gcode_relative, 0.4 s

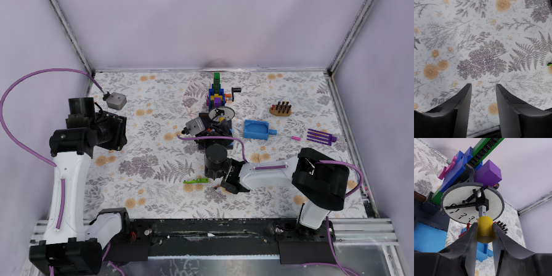R 304 -27 224, 100 -1 2, -2 -71 70, 18. L 240 292 236, 63 -22 -74, -33 -94 0, 30. Camera -192 20 958, 51 0 -86, -1 -100 0

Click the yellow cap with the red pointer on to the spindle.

T1 G91 G1 X0.6 Y0.1 Z0.0 A-0.1 B0.0 C-0.1 S5.1
T2 G91 G1 X0.0 Y0.0 Z0.0 A0.0 B0.0 C0.0 S30.1
